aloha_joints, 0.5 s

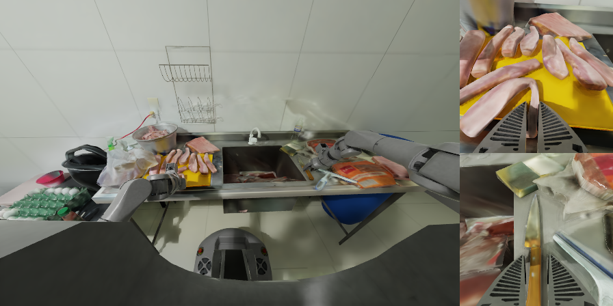R joints -28 -58 -64 -56 75 -48 2, 424 -508 22, 50 -3 -87, -5 -100 0, 44. L joints 95 26 -1 -122 -60 57 45, 301 308 27, 70 12 -71, 18 -98 0, 19. Base. Camera -228 26 608, 82 0 -57, 0 -100 1
[1.653, 0.462, -0.011, -2.132, -1.042, 0.989, 0.785, 0.16, -0.486, -1.006, -1.110, -0.978, 1.314, -0.840, 0.029, 0.36, 0.000, 0.000, 0.000]

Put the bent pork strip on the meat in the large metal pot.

[1.590, 0.403, -0.117, -2.247, -1.139, 1.159, 0.896, 0.00, -0.518, -1.201, -0.989, -1.299, 1.507, -0.914, -0.153, 0.46, 0.000, 0.000, 0.001]
